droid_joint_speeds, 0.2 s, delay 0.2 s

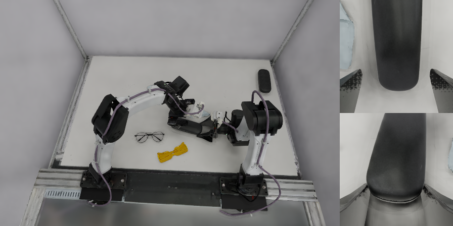R joints 5 118 23 65 -77 -29, 264 -124 17, 12 98 -13, 99 -13 0, 60. L joints -44 117 91 -45 26 58, 289 -30 74, -12 -49 -86, -96 28 -3, 82. Camera -182 -12 960, 49 4 -87, 5 -100 -2

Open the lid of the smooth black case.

[0.00, 0.00, 0.00, 0.12, -0.03, 0.02, 0.78, -0.02, 0.03, -0.09, 0.13, -0.01, -0.06, 0.19]
